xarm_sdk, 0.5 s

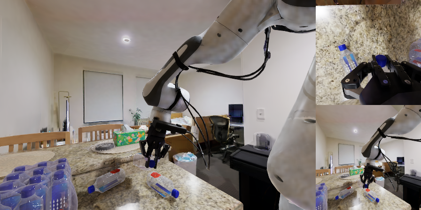R 429 58 169, 2 27 -96, 34 90 26, 29. Camera 32 397 400, 72 -70 2, -70 -72 -2
arm.set_servo_cartesian([428.5, 57.8, 168.9, 165.1, -4.1, 160.4])
arm.set_gripper_position(286)

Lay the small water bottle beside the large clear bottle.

arm.set_servo_cartesian([382.1, 40.7, 58.8, 180.1, 10.0, 179.9])
arm.set_gripper_position(0)
